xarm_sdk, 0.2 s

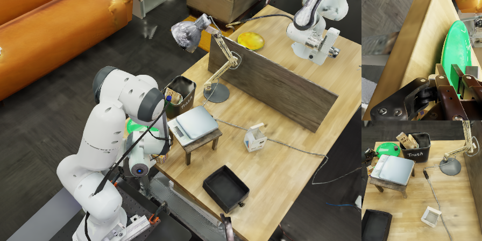R 385 207 29, 54 63 -56, 54 25 81, 14. Camera -133 -480 1295, 47 37 -80, 62 -78 0
arm.set_servo_cartesian([384.9, 207.0, 28.7, 124.6, -11.7, 131.2])
arm.set_gripper_position(134)

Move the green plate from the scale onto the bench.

arm.set_servo_cartesian([382.0, 205.4, 31.2, 124.6, -11.7, 131.2])
arm.set_gripper_position(178)
